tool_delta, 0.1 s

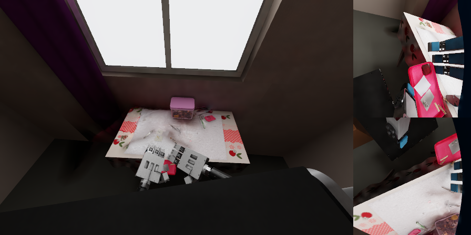R 68 679 215, 36 92 15, 41 -1 -91, 141, tips -103 -34 149, -167 -205 123, -133 -217 126, -104 -234 124. L -121 692 233, -37 92 12, -26 -23 94, 63, tips -101 51 143, -116 141 143, -85 152 141, -46 146 129. Base. Head -8 49. Camera 706, 0 75 66, 100 0 0

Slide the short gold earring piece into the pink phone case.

R496509499500500500501t500500500i501502502m500499500r500499500 L500500500500500500497t500500500i500500500m500501500r500499500 B500500500
